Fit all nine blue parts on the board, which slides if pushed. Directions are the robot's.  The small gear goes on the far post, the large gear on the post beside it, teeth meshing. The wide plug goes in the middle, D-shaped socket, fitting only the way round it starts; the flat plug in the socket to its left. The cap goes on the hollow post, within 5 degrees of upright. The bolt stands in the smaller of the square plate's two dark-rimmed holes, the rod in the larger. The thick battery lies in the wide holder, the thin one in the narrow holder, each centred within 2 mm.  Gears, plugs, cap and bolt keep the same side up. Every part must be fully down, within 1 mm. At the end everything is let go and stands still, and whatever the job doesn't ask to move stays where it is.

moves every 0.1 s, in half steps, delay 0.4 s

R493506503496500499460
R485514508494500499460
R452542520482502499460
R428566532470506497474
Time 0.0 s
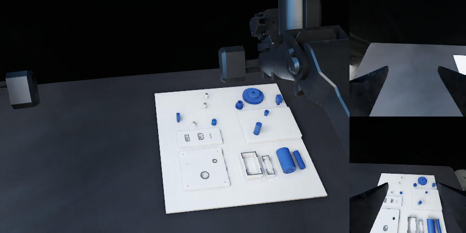C549 R541602380489561578599500514087 L415605362487565575599500517087

R403588542460506495500
R395596547456506497500
R392596549456506497500
R393596547456506497500
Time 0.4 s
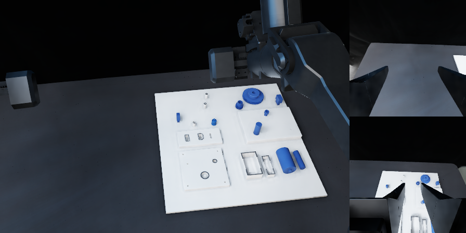C549 R534608382490568573599500514026 L415605362487565575599500517087

R412596540464506496500
R430596531472504497500
R462596518486502498500
R485598508
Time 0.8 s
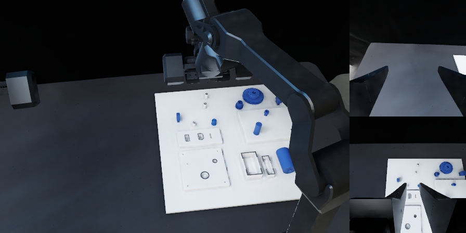C549 R513627392494587550600501509022 L415605362488565575599500517087

R498592502
R500582502
R498550500
R500528500
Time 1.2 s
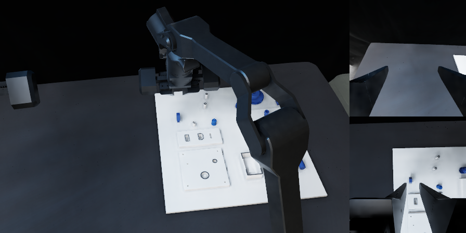C549 R501646397497594535600500507022 L415605362488565575599500517087

R500508500
hold
hold
hold
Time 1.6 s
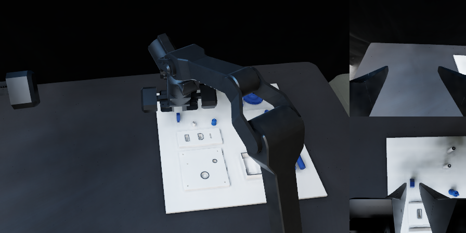C549 R501660397498594535600500507022 L415605362488565575599500517087

R500504502498500500500
R500510502
R502514502
R502520500
R500520500
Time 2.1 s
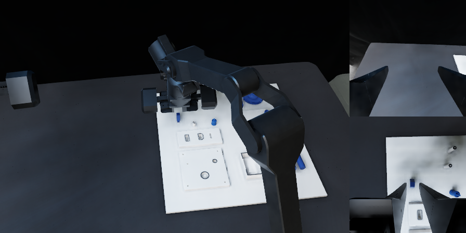C549 R501661397498593535600500507022 L415606362488565575599500517087

R500518500
R500510500
R500506500
R500504500498500502483
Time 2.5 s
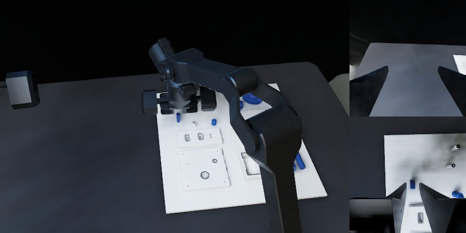C549 R501664398498594535600500507022 L415606362488565575599500517087

R500502500498500502483
R502502500500500500495
hold
hold
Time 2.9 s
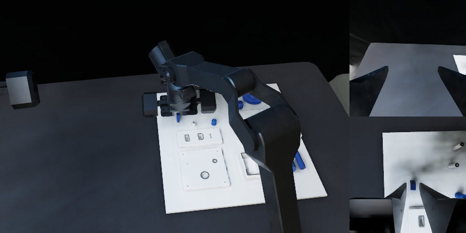C549 R501665398498594535600500507016 L415606362488565575599500517087

hold
hold
hold
hold
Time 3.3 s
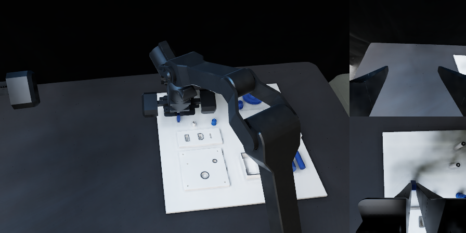C549 R501666398497594534600500507006 L415606362488565575599500517087

hold
R500492498
R500486498
R503476484498500500500
R509470471498498498500
R518484442497498495500
R524498421493496493500
R522506429493496493500
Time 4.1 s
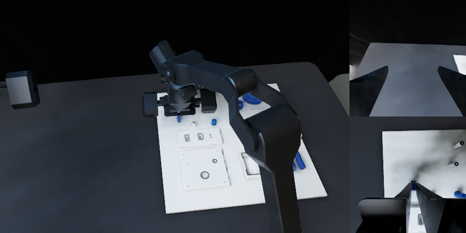C549 R502664397498594534600500507006 L415606362488565575599500517087

R517506448497496495500
R509506473
R501502492
hold
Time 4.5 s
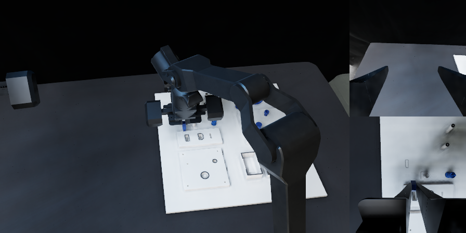C549 R505662385500595530600497509006 L415606362488565575599500517087

hold
hold
hold
hold
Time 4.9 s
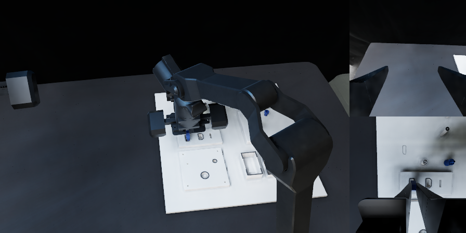C549 R507663380502596529599495510006 L415606362488565575599500517087

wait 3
R500502500
R498506502
R500508502
R500508500
R500508498505500505500
R500508500509500508500
R500508500507500507500
R500508498503500505500
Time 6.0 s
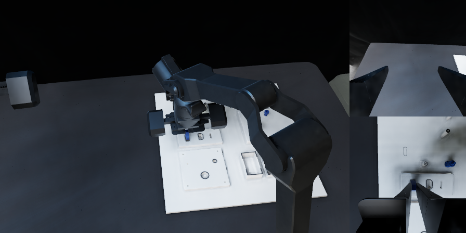C549 R507663380501595530599496511006 L415606362488565575599500517087

R500510498501500504500
R500510498
R500510500
R500508500
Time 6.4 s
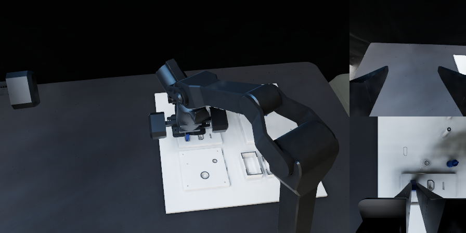C549 R507665380498594534599499510006 L415606362488565575599500517087

R500506500
R502504500
hold
R500504498
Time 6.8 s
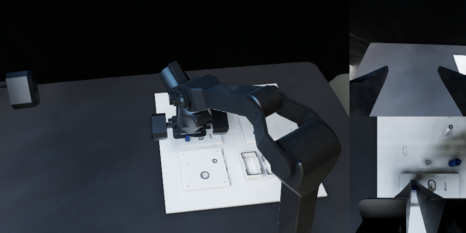C549 R507666380496594535600501510006 L415606362488565575599500517087

R500504498
hold
R500502500500500500515
R500502500500500500515
R500494500500500500509
R500482500
R500472500
R500466500
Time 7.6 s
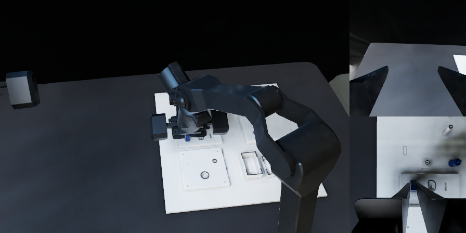C549 R507666380496594535600501510017 L415606362488565575599500517087

R504476503
R509490506
R536498526500492500506
R563498545500486498506
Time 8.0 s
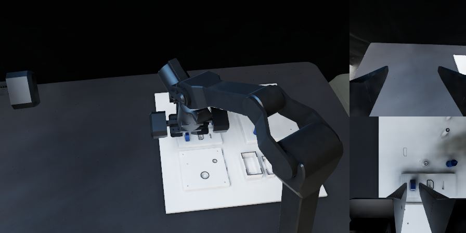C549 R507663380496594534600501510021 L415606362488565575599500517087

R582498557500482498500
R583498559500480500500
R560498543502486500500
R532498524502492500500
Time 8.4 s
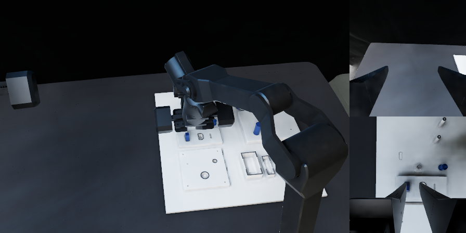C549 R514661385495594534599500514027 L415606362488565575599500517087

R509500508
R503500505
hold
hold
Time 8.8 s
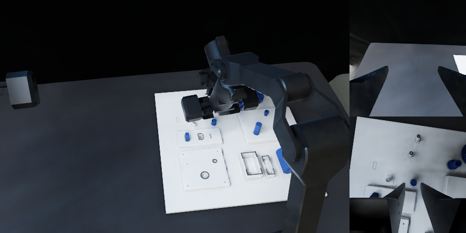C549 R526661393491594533597500524027 L415606362488565575599500517087

R500506500
R498514500
R498522500
R500528500
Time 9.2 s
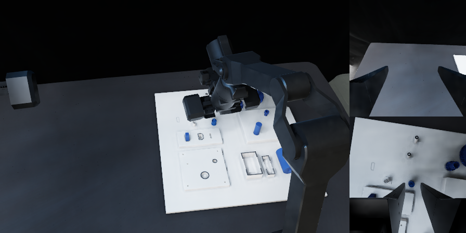C549 R527661394491594534597500524027 L415606362488565575599500517087

R500526500
R500524498
R500514500
R500508500
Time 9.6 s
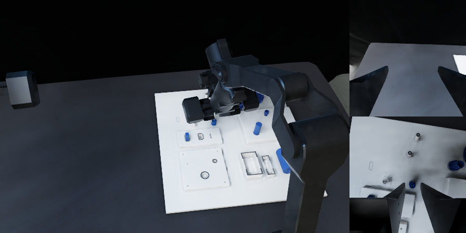C549 R526664394491594534597500524027 L415606362488565575599500517087

R502504500500500500480
R500502500500500500480
R500500500498500500493
hold
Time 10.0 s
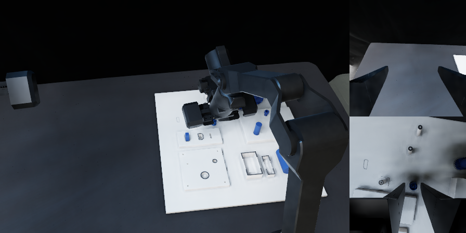C549 R526668393491594534597500524027 L415606362488565575599500517087

hold
hold
hold
hold
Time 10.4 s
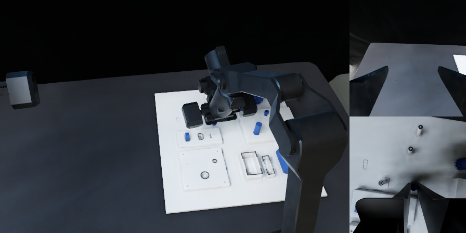C549 R526668394491594533597500524009 L415606362488565575599500517087

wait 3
R500490500
R498482500
R476462496508492501500
R451450492511486504500
R435470489515482505500
R431498490515482505500
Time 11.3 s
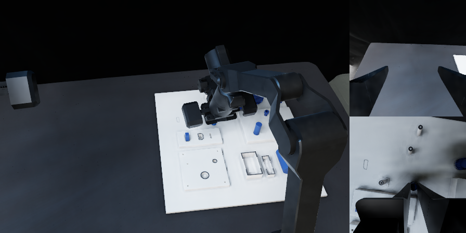C549 R526667394491594533597500524009 L415606362488565575599500517087

R455514492510488504500
R482514497
R500508500
hold
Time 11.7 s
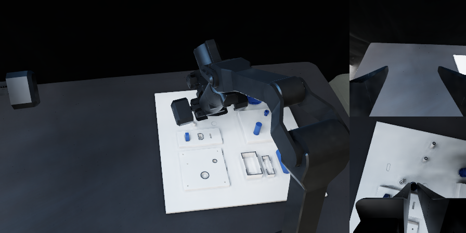C549 R517661392486591539594501533009 L415606362488565575599500517087

hold
hold
R500504498
R500504500
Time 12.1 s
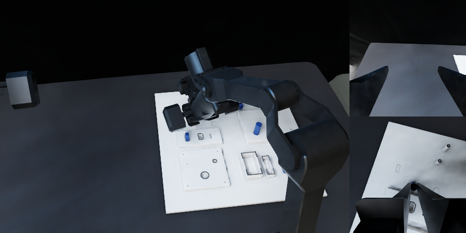C549 R513663391483589541593501537009 L415606362488565575599500517087

R500508498
R500506500
R500506502496500497500
R500504502492500497500
R499504504487500494500
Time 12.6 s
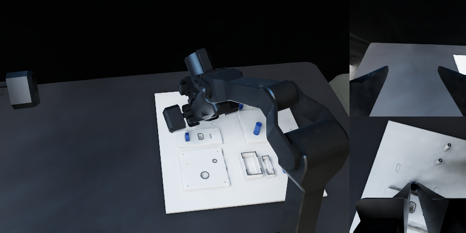C549 R513663391483589541593501537009 L415606362488565575599500517087

R500504502483500493500
R500504502487500496500
R500508500492500497500
R502506500
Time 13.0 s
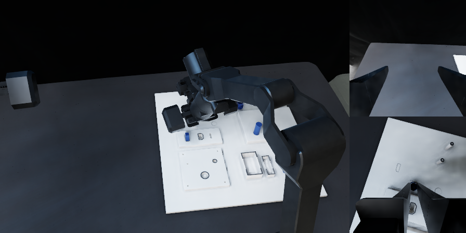C549 R512664391484591538593501537009 L415606362488565575599500517087

hold
hold
hold
R500502500500500500515
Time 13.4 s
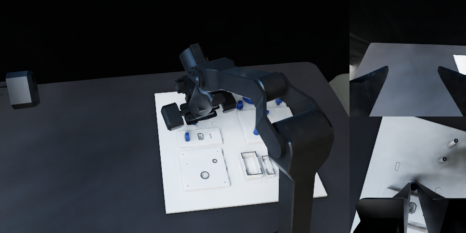C549 R512665392487594531593501537009 L415606362488565575599500517087

R500502500500500500515
R500494500500500500509
R500480500
R500462502
R500450502
R520462512504506501500
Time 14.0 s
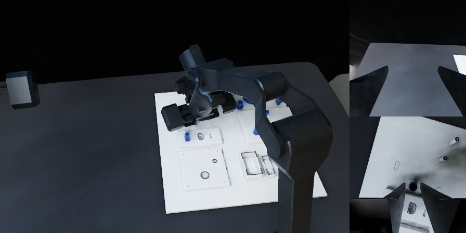C549 R512666392488594531593500537025 L415606362488565575599500517087

R539480521506510501500
R571494536511520504504
R593496548515526505500
R610498557518530503500
